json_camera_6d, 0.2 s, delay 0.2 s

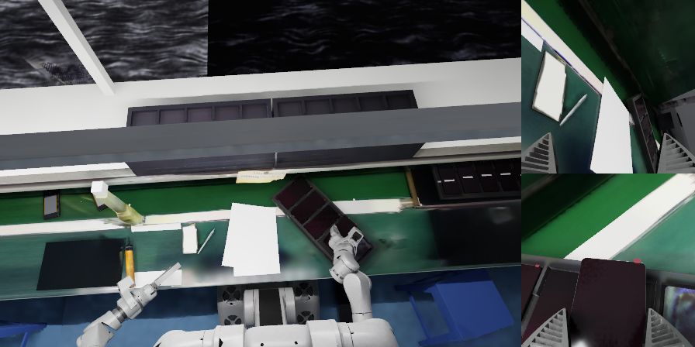R 352 256 1459, 20 -19 96, 80 60 -5, 75. L -353 385 1367, 63 -50 59, 46 -37 -81, 104. Camera 1540, -1 -40 -91
{"right": {"position": [0.352, 0.256, 1.459], "rotation": [0.567, -0.777, -0.273, 0.799, 0.600, -0.047], "gripper": 0.075}, "left": {"position": [-0.353, 0.385, 1.367], "rotation": [-0.625, -0.781, 0.006, 0.456, -0.371, -0.809], "gripper": 0.104}}

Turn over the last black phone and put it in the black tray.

{"right": {"position": [0.353, 0.262, 1.473], "rotation": [0.609, -0.735, -0.298, 0.755, 0.652, -0.065], "gripper": 0.064}, "left": {"position": [-0.353, 0.385, 1.368], "rotation": [-0.624, -0.782, 0.003, 0.458, -0.369, -0.809], "gripper": 0.105}}
